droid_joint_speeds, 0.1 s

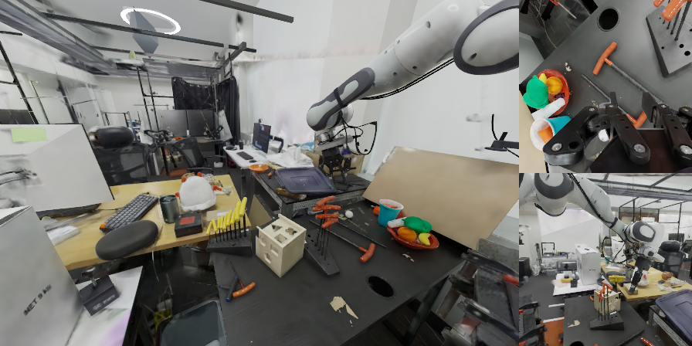R joints 0 54 -21 -71 11 96 35, 600 -170 282, -46 4 -89, 74 56 -36, 35. Camera 324 529 564, 71 -61 -35, -65 -76 1

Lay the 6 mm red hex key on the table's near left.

[0.15, -0.04, -0.03, 0.03, 0.14, -0.27, 0.73, 0.60]
